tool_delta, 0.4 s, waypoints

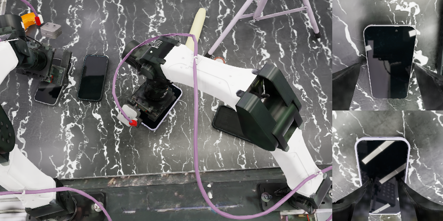R -40 769 271, -24 93 -29, -81 -2 59, 39. L -352 777 370, 12 93 36, 96 -1 -29, 89. Camera 798, -1 95 32, 100 1 0

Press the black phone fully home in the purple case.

R494485483502498507499 L499503498500509501501
